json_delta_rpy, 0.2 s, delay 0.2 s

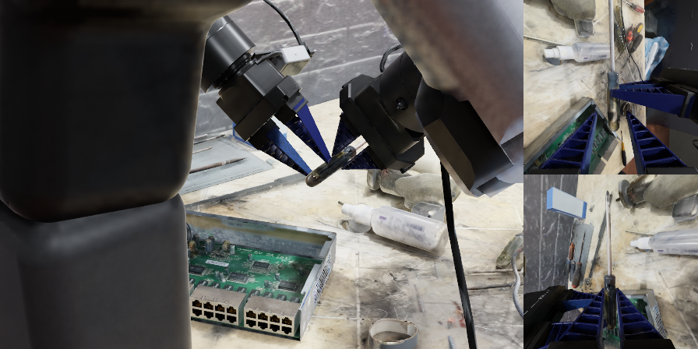R 364 87 134, 13 72 -68, 22 -69 -69, 19. L 328 99 133, 39 -65 -66, -2 -72 69, 44. Camera -301 -571 544, 57 70 -42, 78 -63 0

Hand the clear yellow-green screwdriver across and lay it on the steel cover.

{"right": {"position": {"x": -1.1, "y": 0.0, "z": -1.4}, "rotation": {"roll": -0.1, "pitch": 0.0, "yaw": 0.0}, "grip": 0.00}, "left": {"position": {"x": -0.6, "y": -0.7, "z": 0.1}, "rotation": {"roll": -0.6, "pitch": -0.2, "yaw": -0.3}, "grip": 0.00}}
